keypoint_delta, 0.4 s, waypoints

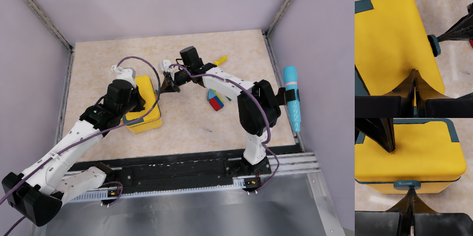R -85 693 372, -93 27 -26, -27 1 96, 0. L -153 667 315, 25 66 71, 96 -28 -7, 0. Camera 840, -1 94 34, 100 2 0

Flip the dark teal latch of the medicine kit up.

R499503498501499498500499497 L499506498495510493494509493
